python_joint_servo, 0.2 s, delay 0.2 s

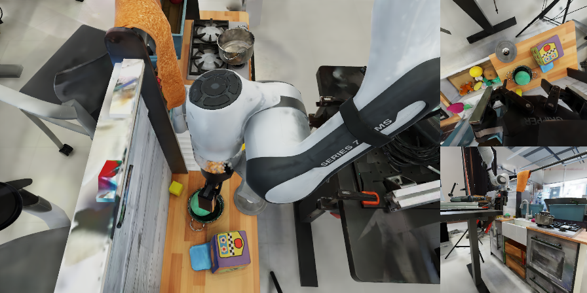R joints 15 44 -3 -102 8 145 25, 628 146 153, -3 5 -100, 32 95 4, 89. Camera 619 362 786, 2 -46 -89, -100 -6 1
arm.servo_j([0.262, 0.772, -0.053, -1.781, 0.136, 2.537, 0.433])
arm.gripper.move(0.089)

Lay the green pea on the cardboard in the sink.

arm.servo_j([0.293, 0.891, -0.092, -1.641, 0.119, 2.527, 0.501])
